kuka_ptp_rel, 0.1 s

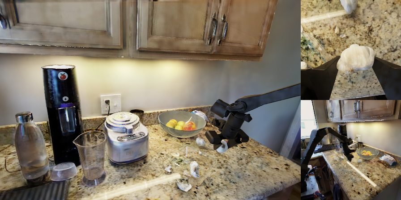R joints 20 129 95 -43 5 30, 449 153 87, 23 0 -97, -17 -99 -4, 56. Camera 20 698 502, 88 -36 -31, -36 -93 5

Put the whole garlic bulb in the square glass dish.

PTP_REL {A1 1.54, A2 2.36, A3 4.27, A4 -1.17, A5 -1.20, A6 -4.98}
GRIP(50.9)
